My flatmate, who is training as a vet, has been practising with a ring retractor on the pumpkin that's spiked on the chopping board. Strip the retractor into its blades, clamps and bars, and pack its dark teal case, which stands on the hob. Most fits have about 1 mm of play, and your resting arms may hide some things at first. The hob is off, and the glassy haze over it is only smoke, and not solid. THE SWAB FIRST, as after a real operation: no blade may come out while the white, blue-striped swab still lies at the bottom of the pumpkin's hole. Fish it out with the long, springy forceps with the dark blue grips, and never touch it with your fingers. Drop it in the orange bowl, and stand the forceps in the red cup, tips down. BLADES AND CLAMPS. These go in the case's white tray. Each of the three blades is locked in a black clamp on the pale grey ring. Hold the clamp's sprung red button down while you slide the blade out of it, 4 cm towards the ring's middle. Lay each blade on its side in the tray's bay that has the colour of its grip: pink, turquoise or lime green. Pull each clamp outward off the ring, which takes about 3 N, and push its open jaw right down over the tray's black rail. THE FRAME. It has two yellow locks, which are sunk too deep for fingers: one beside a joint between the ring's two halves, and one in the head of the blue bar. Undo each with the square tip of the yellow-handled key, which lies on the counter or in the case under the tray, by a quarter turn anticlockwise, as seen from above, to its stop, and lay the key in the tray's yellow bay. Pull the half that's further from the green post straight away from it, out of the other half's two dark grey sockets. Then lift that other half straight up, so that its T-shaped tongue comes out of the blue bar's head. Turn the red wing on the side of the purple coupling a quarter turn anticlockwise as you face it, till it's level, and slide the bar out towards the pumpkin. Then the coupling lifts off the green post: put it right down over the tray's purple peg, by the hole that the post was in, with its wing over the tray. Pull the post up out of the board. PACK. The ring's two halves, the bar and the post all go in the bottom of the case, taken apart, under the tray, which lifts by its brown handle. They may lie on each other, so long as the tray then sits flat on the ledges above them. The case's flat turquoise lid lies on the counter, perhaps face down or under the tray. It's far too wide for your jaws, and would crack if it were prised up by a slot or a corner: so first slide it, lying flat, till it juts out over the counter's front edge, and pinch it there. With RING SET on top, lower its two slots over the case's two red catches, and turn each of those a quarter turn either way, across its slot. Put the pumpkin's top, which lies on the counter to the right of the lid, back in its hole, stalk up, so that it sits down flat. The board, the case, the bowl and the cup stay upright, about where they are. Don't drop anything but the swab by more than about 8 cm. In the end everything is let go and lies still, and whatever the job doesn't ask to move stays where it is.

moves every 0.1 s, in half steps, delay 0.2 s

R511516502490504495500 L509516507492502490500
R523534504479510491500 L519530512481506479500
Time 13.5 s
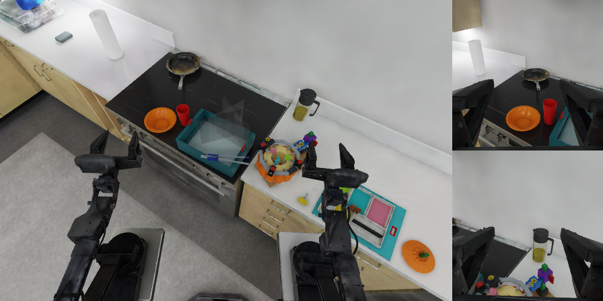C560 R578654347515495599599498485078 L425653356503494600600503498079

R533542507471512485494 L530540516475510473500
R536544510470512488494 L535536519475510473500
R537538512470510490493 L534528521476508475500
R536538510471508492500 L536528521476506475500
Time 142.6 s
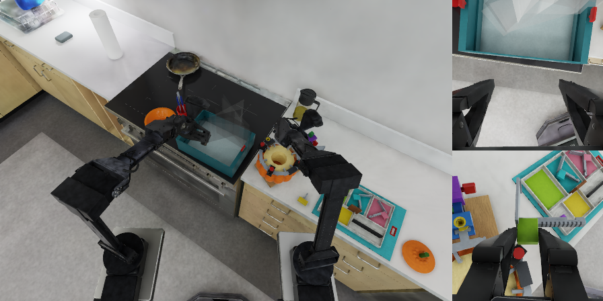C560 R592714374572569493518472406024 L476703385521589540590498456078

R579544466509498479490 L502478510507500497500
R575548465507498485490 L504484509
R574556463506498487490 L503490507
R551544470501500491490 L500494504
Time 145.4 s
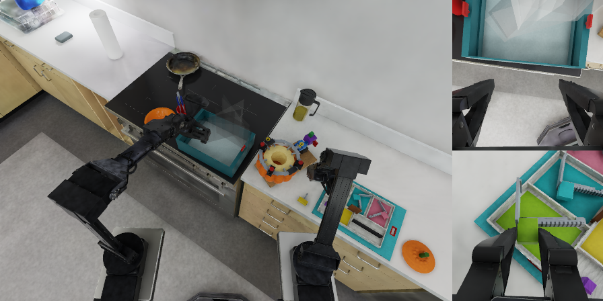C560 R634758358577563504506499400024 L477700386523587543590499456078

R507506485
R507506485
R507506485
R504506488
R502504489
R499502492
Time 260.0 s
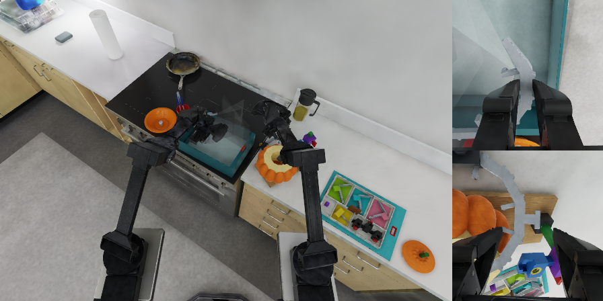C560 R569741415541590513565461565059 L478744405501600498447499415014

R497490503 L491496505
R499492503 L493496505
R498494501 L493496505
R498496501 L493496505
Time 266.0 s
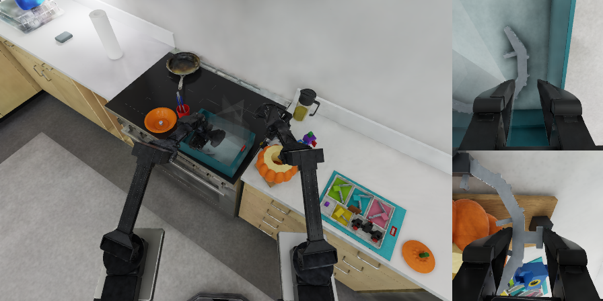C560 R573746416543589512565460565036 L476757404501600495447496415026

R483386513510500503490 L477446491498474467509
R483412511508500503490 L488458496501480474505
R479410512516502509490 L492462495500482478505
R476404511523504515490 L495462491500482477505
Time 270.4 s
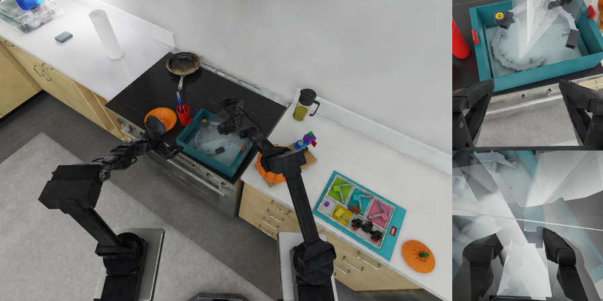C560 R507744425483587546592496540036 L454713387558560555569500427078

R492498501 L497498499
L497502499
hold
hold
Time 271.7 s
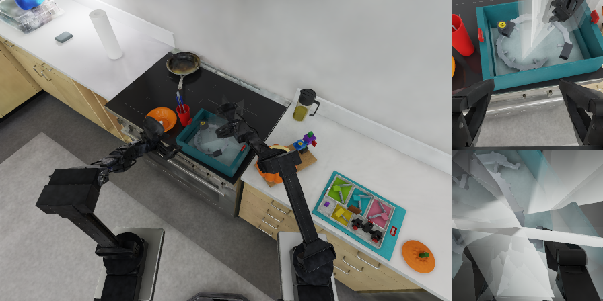C560 R505753426481585549592498539036 L452712386556559558572499431078

R507548502
R508530503
R508524503
R508522505
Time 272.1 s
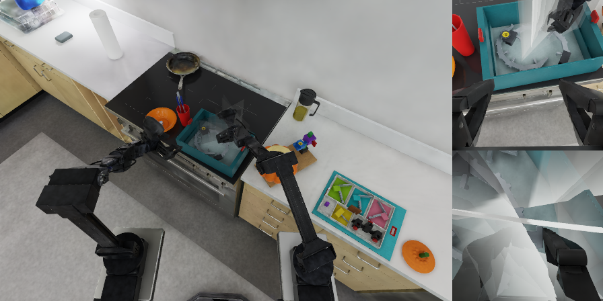C560 R505762425481585548592498539036 L452712386556559558572499431078

R508524503
R508520503
R508518505
R508518505
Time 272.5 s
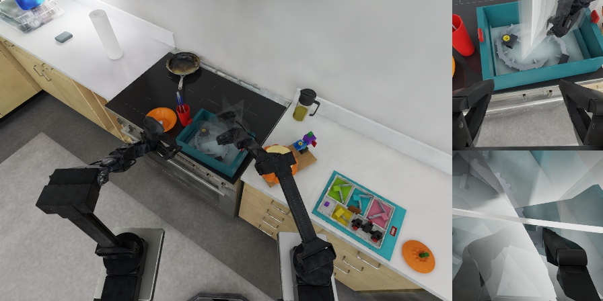C560 R505766425481585549592498539036 L452712386556559558572499431078

R508518505
R508514503
R508508503
R508502505
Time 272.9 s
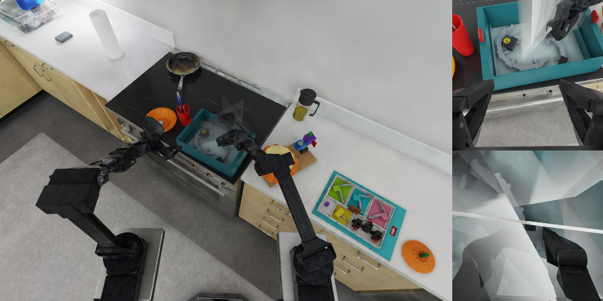C560 R505769425481585549592498539036 L452712386556559558572499431078

R508502505
R510502503
R510502503
R510502503
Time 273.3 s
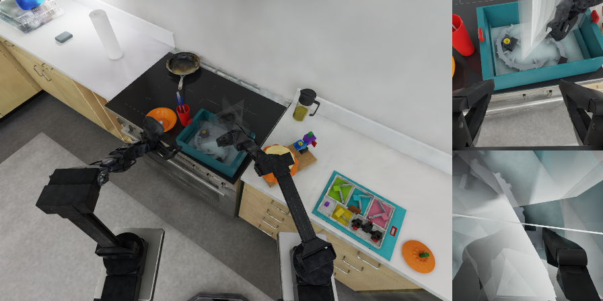C560 R505769425481585549592498539036 L452712386556559558572499431078

R507502502
R509504501
R506504500
R506504500
R506502500
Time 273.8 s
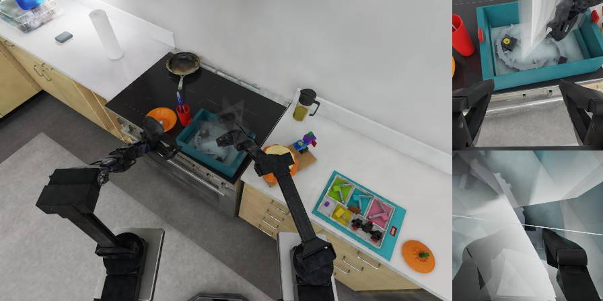C560 R504769425481585549592498540036 L452712386556559558572499431078

R506502500
R504502499
R504502499
hold
R499502496
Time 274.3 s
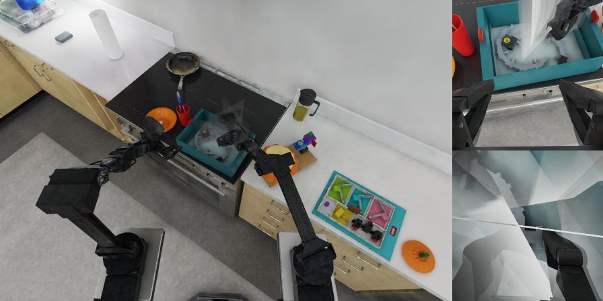C560 R505769426481585549592497540036 L452712386556559558572499431078

hold
hold
R499502496
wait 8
R498500501501500502514
R498500501501498502511
R498498501500498500509
R499496503
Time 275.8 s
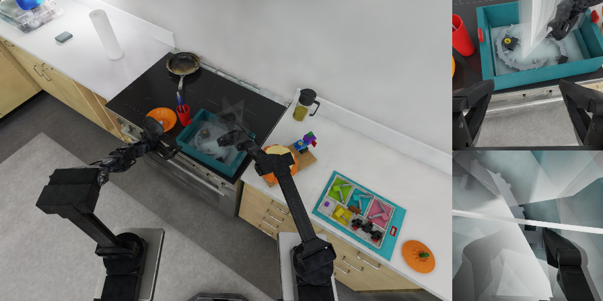C560 R506770425481585549592498540041 L452712386556559558572499431078

R500496504
R497496503
R499448503
R498402501
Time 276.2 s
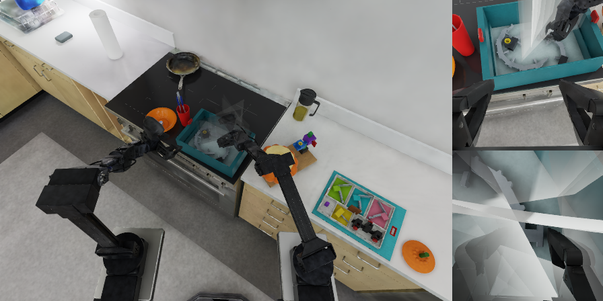C560 R506770425481585548591497540045 L452712386556559558572499431078

R501362502
R503352501503502501500
R530388495496512501500
R557422491490522502500
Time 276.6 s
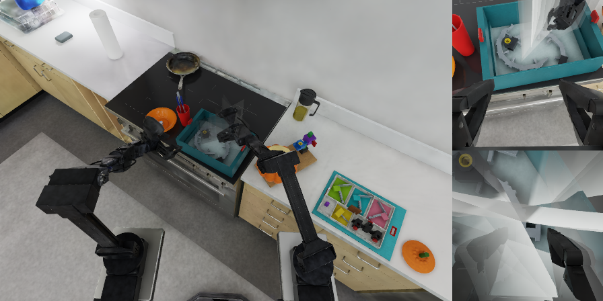C560 R506755425481585548591497541045 L452712386556559558572499431078

R570450493487524501500
R581462495487528501507
R583466494487530501507
R574474493487528501500
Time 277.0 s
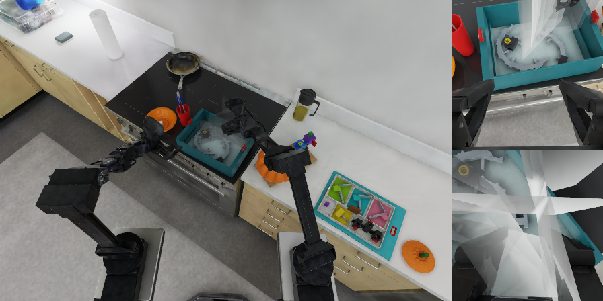C560 R514743423486588545595500530046 L452712386556559558572499431078

R574474491489528500500
R577474490489530500500
R570474493490526502500
R576474492489528500507
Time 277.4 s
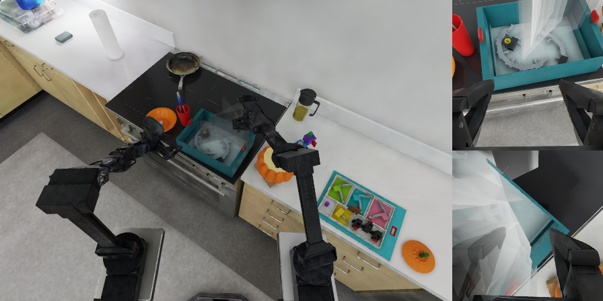C560 R528740422493591540599503512051 L452712386556559558572499431078

R582474490489532500507
R569476491493528498500
R574474491494528500500
R577474490491530499500
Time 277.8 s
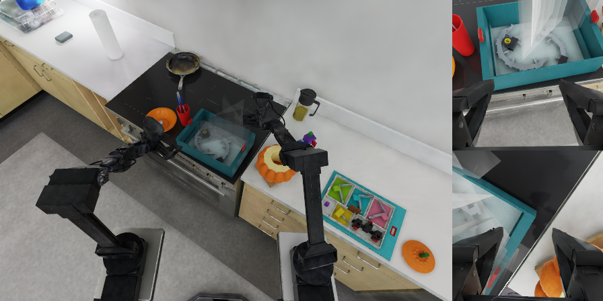C560 R541737421499594534600503494057 L452712386556559558572499431078

R569478491493528498500
R574476493494530500507
R577470494496532500507
R569472495496528500505
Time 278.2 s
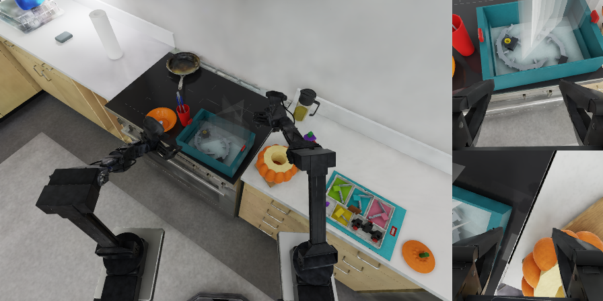C560 R553735419504596529597503476059 L452712386556559558572499431078

R572470498497530499505
R577466499497534499500
R566466500499528498500
R571466501499530498500
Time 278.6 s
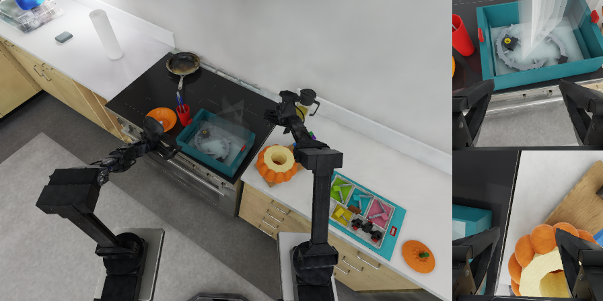C560 R564734417509597523592501461066 L452712386556559558572499431078

R575462501501534497500
R566466500501528497500
R572468498500530496506
R578466498500534496507
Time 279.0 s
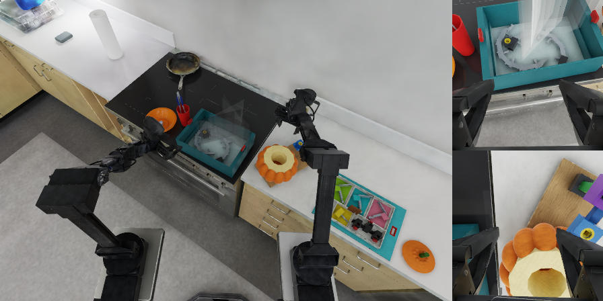C560 R578731415514597518582499442067 L452712386556559558572499431078

R564470499501528497500
R568472498501528497500
R566476499501528497500
R563480497500528496500
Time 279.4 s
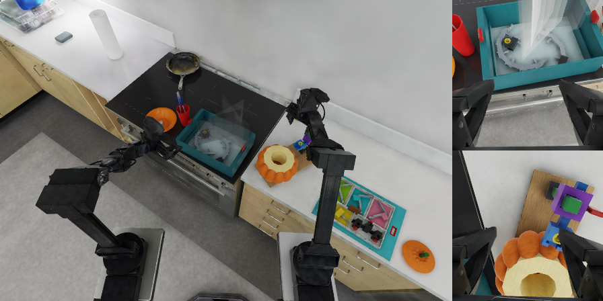C560 R589727414518597514570498428073 L452712386556559558572499431078

R544490498499518496500
R536504499499512498500
R530514501499510498500
R529518504499510498500
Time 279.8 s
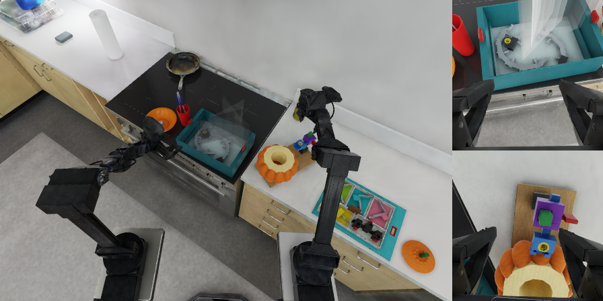C560 R599723413520597512559497419073 L452712386556559558572499431078

R529516504499510498500
R526514501499508498500
R524512502499506498500
R522512502499506498500
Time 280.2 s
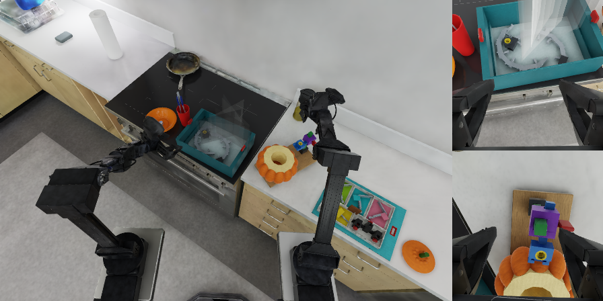C560 R602726413521597511555497417073 L452712386556559558572499431078

R522512502499506498500
R518510502499506498500
R515506501
R511504500
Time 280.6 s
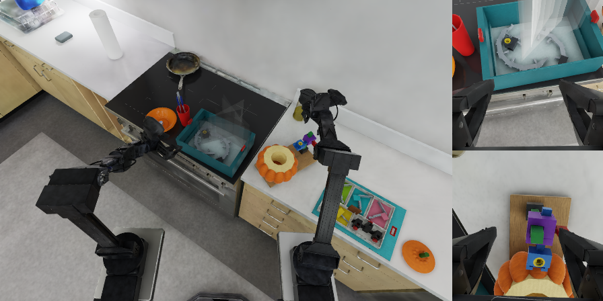C560 R604727413521597510553497415073 L452712386556559558572499431078

R507504502
R507502502
R507502502
R506504500
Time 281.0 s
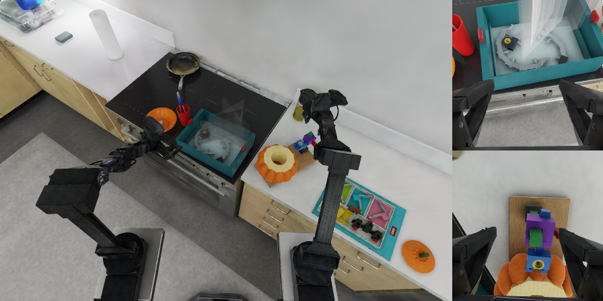C560 R605728413522597510552497415073 L452712386556559558572499431078

R506502500
hold
hold
hold
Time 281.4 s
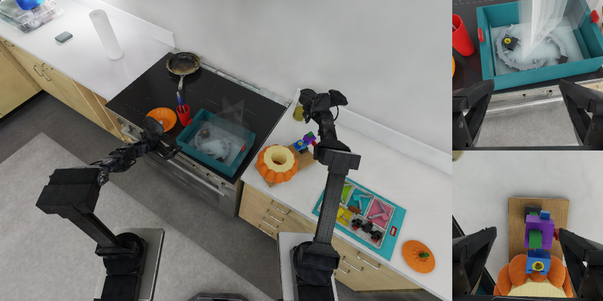C560 R606728413522597509552496414073 L452712386556559558572499431078

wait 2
R502514493502504499500
R502528489503508497500
R499538481503510497500
R494534479503510497500
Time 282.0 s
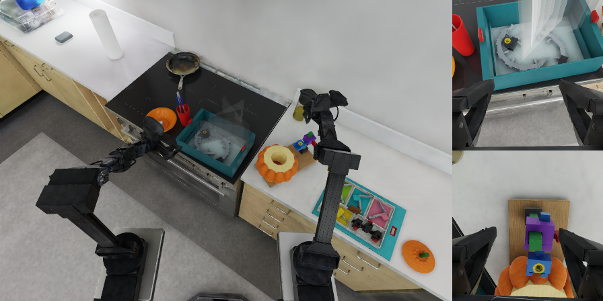C560 R606730413523597510550497413073 L452712386556559558572499431078

R482514481503504497500
R472500483
R467494487
R462496489
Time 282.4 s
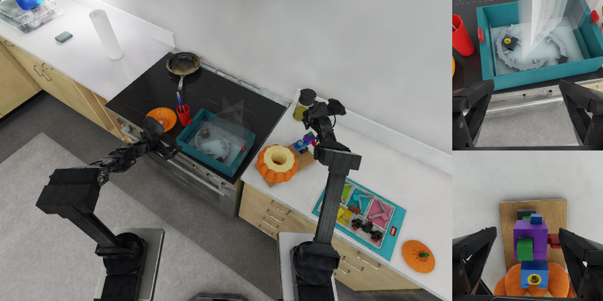C560 R607737410525596509544497410073 L452712386556559558572499431078

R464504490
R464510490
R449480479502498493500
R431448464503500486500
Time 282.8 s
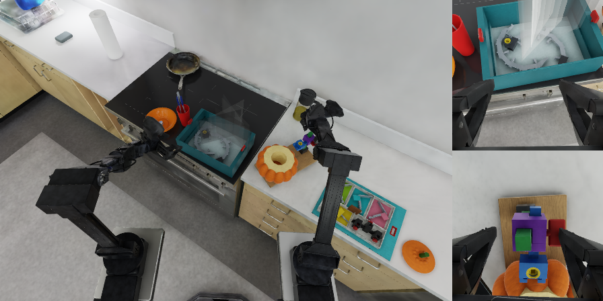C560 R605737408527596510544497410073 L452712386556559558572499431078

R430456469505496485491
R448478477504494488491
R473500478503496490494
R484502480503498492500
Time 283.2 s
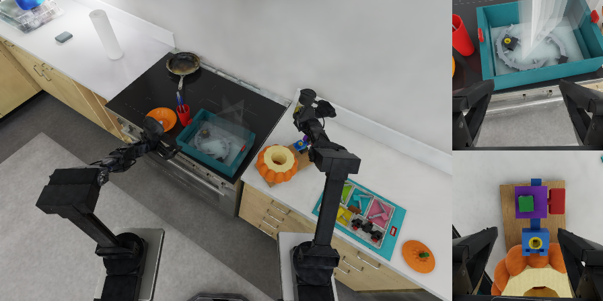C560 R596732404532594511542497409071 L452712386556559558572499431078

R483502483502496493500
R480500486502496493500
R477502485502496495500
R477502485502496495500
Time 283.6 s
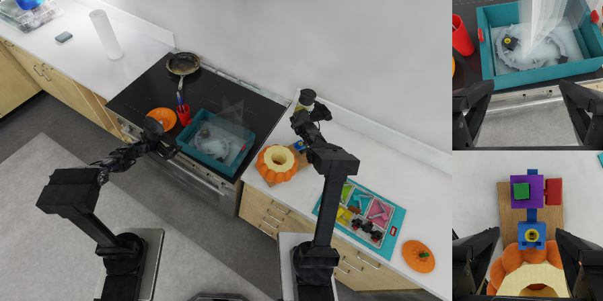C560 R593733401537592514542496409065 L452712386556559558572499431078

R484500487
R486498490
R491498493
R491498493
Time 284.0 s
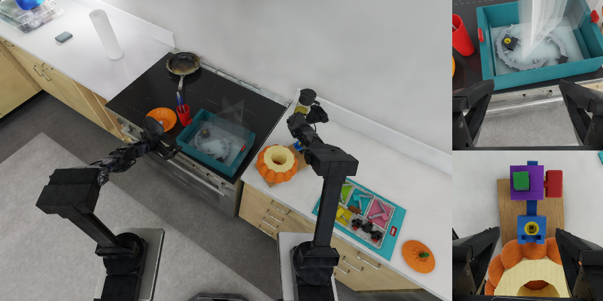C560 R591733400539591515543497410065 L452712386556559558572499431078

R491498493
R491498493
R492496495
R497498497
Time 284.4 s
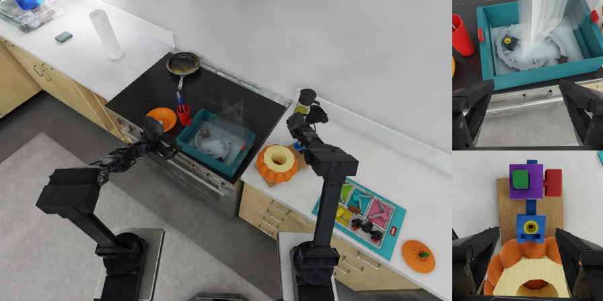C560 R591733400540591515543496410065 L452712386556559558572499431078

hold
hold
hold
hold
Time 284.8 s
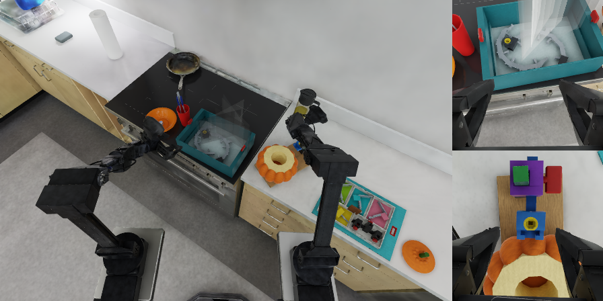C560 R590733399539591515544496410065 L452712386556559558572499431078

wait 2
R506512500503500497500
R511522500504502494500
R511520500
R509526501
R510532498499500498500
R512532498
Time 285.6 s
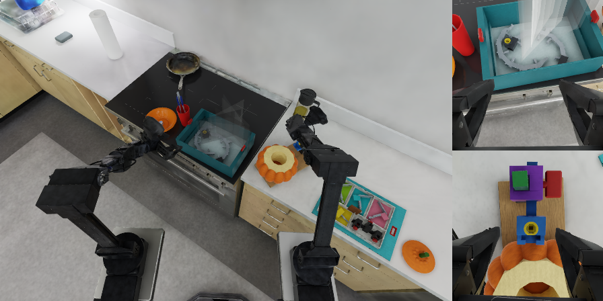C560 R591734400542589518543498410065 L452712386556559558572499431078

R512532498
R511532496
R516532496
R516530496
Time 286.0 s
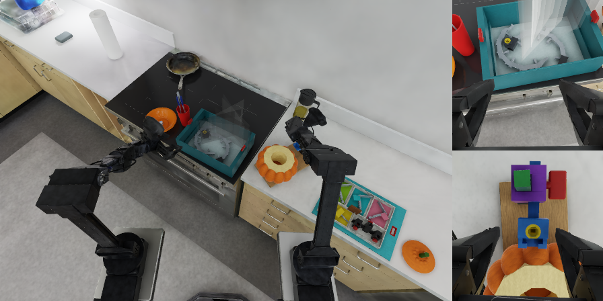C560 R592736401542589520544499410065 L452712386556559558572499431078

R514524497
R510518498
R507514497
R508512499
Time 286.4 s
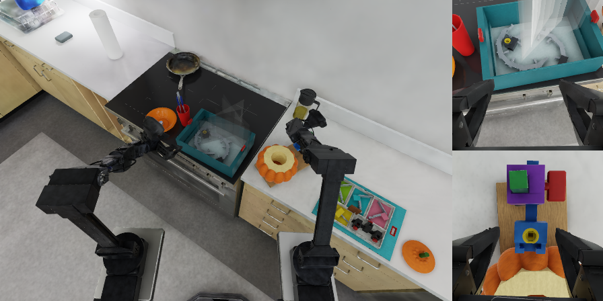C560 R593739401542589519544499410065 L452712386556559558572499431078

R507512497
R507512497
R506508500
R504506500
hold
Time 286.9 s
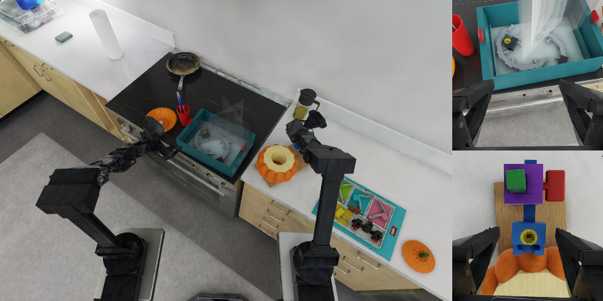C560 R593740400542589518543498410065 L452712386556559558572499431078

R501498504
R500498504
hold
hold
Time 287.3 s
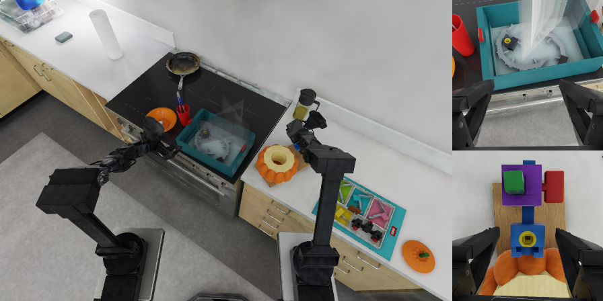C560 R594741400542589518543498410065 L452712386556559558572499431078

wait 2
R500498500502500499460
R500498500502500499460
R499500498500500500460
R499500496499498498463
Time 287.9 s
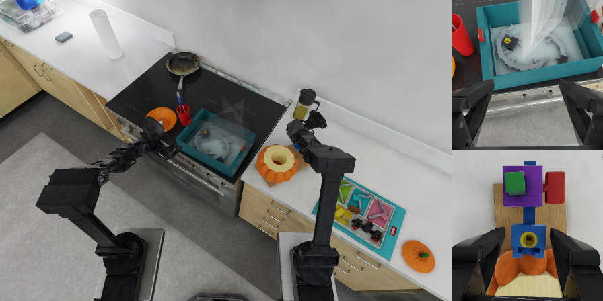C560 R594741401542589518543498410045 L452712386556559558572499431078

R499500496499498498463
R499500496500500500463
R488498492497500503490
R478494487493500509490
